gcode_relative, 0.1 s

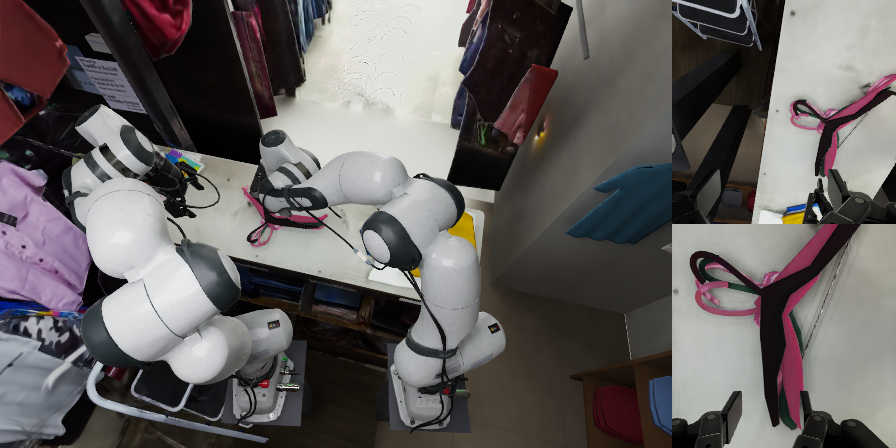R 490 188 134, 3 0 -100, 98 -17 3, 52. L 383 419 316, 0 -34 -94, 100 -3 1, 90. Camera -171 -3 1184, 50 3 -87, 3 -100 -1

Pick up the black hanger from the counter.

T1 G91 G1 X-0.2 Y6.0 Z-3.1 A0.2 B0.3 C0.7 S52.7
T2 G91 G1 X1.2 Y4.7 Z-3.2 A-0.3 B2.3 C2.7 S89.6
